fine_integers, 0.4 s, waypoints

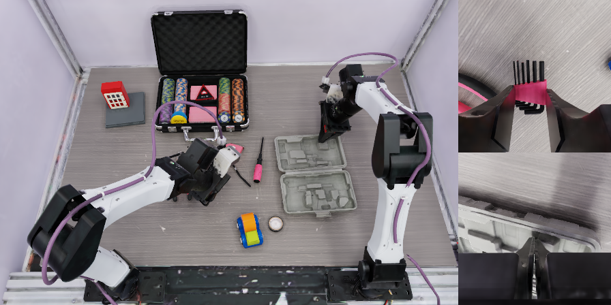R 424 -239 35, 15 34 -93, 12 -94 -32, 0. L 240 97 60, 34 -34 -87, -72 -69 -1, 35. Camera -156 19 971, 49 2 -87, 0 -100 -2
42437,-23855,3454,-27891,-1356,-2465,0,24045,9676,5951,26419,-11268,6897,3460

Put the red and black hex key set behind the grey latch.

42494,-24274,2881,-28183,-1416,-2547,0,24140,-3113,8467,23726,-15042,6184,2284
